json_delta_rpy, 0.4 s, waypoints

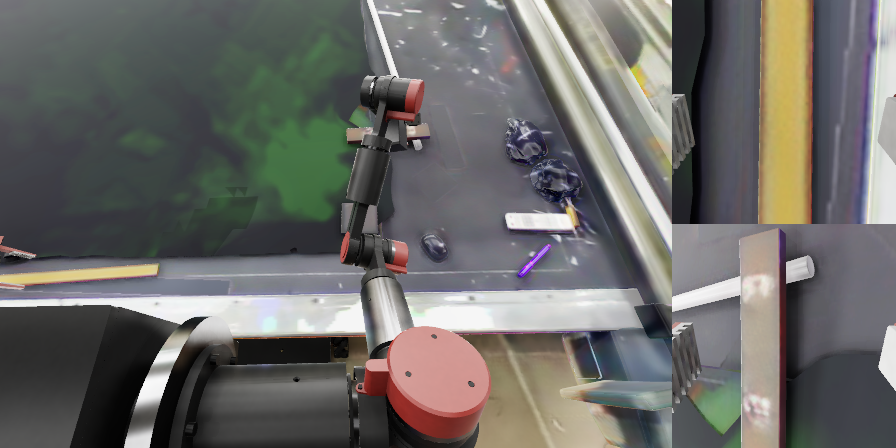R 605 -488 152, 45 -41 -79, -88 -3 -48, 69. L 261 442 69, 4 -42 -90, -100 -7 -1, 69. Camera 36 -297 759, 43 -1 -90, -2 -100 0

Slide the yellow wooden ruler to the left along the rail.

{"done": true}
